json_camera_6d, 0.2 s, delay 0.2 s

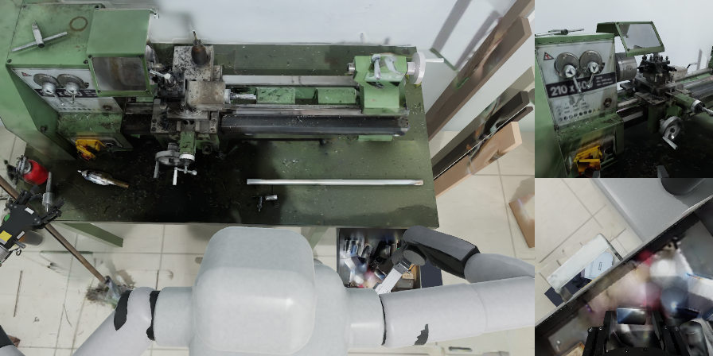R 363 304 1228, -13 46 88, -75 -62 21, 47. L -532 47 922, 47 -72 51, 87 46 -16, 70. Camera 1133, -1 -32 -95
{"right": {"position": [0.363, 0.304, 1.228], "rotation": [-0.646, 0.634, -0.425, -0.753, -0.623, 0.214], "gripper": 0.047}, "left": {"position": [-0.532, 0.047, 0.922], "rotation": [0.114, -0.519, -0.847, 0.875, 0.457, -0.161], "gripper": 0.070}}

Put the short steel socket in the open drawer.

{"right": {"position": [0.363, 0.299, 1.214], "rotation": [-0.646, 0.634, -0.424, -0.752, -0.623, 0.215], "gripper": 0.047}, "left": {"position": [-0.532, 0.047, 0.922], "rotation": [0.114, -0.519, -0.847, 0.875, 0.457, -0.161], "gripper": 0.070}}
